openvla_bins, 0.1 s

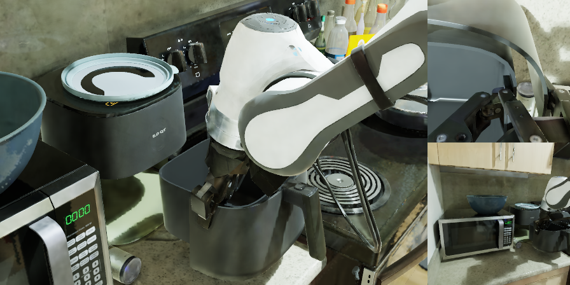R -4 116 848, -21 78 59, -55 41 -73, 36. Camera 648, 0 -88 -48

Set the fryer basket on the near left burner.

138 126 129 128 128 128 1
